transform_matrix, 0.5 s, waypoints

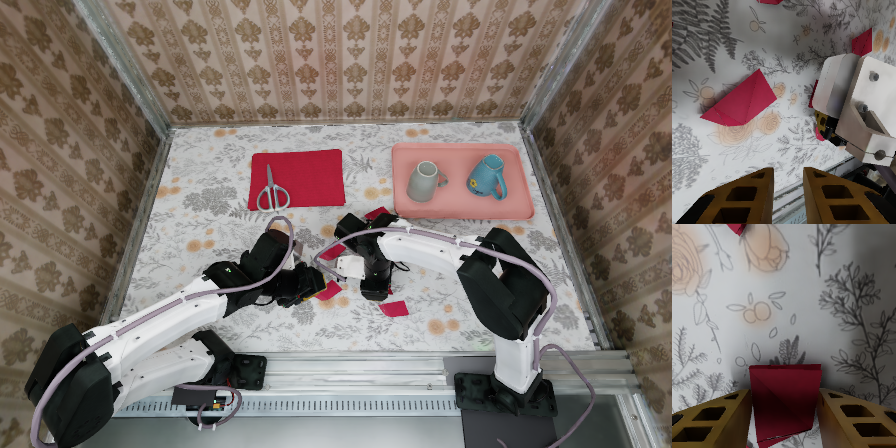R 218 -30 16, -4 -4 -100, 100 -5 -4, 36. L 175 100 89, 22 -61 -76, 28 -70 65, 14. Camera -93 20 851, 49 6 -87, 8 -100 -2
right matrix: 0.047 0.998 -0.037 0.218 0.998 -0.048 -0.042 -0.030 -0.044 -0.035 -0.998 0.016; gripper: 0.036
left matrix: 0.935 0.276 0.224 0.175 0.355 -0.704 -0.615 0.100 -0.012 0.654 -0.756 0.089; gripper: 0.014

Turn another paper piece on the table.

right matrix: 0.476 0.879 -0.012 0.225 0.879 -0.476 -0.012 -0.055 -0.017 -0.005 -1.000 0.030; gripper: 0.035
left matrix: 0.935 0.276 0.223 0.175 0.355 -0.705 -0.614 0.100 -0.013 0.653 -0.757 0.089; gripper: 0.015
